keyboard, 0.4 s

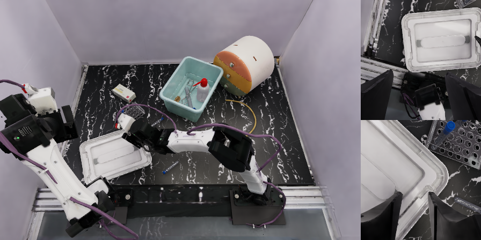R -212 857 426, -70 52 49, 46 -20 87, 36. L -380 622 317, -18 77 61, 96 0 28, 67. Camera 949, -1 86 50, 100 1 0

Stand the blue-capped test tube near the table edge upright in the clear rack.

R> d30 f13 s32 k6 q10 l12
